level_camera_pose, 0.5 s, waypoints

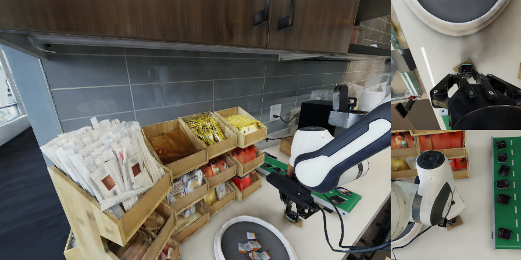R 346 507 456, -2 100 0, -39 -1 92, 36. Camera 528, -1 32 95, 100 4 0
R586627364498600500461499592036

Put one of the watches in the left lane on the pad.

R587627364500600500463500593054
